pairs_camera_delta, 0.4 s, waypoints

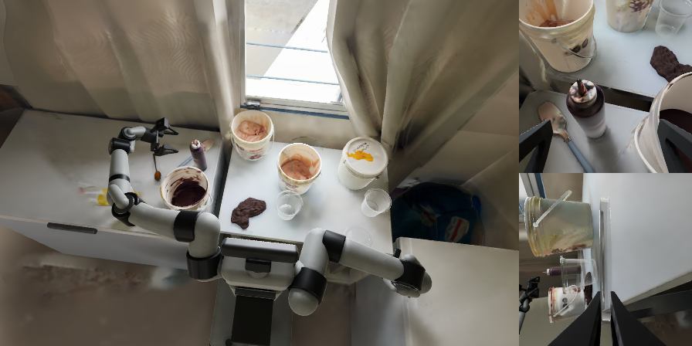R 451 327 1293, -51 -62 60, 15 62 77, 7. L -345 -127 1244, 79 18 58, 13 88 -45, 85. Camera 1346, 2 -46 -89

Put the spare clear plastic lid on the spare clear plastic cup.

R: position x=+59 y=-144 z=-53 rotation rx=+7.0 ry=+2.4 rz=-15.1 grip=-7 | L: grip=+1
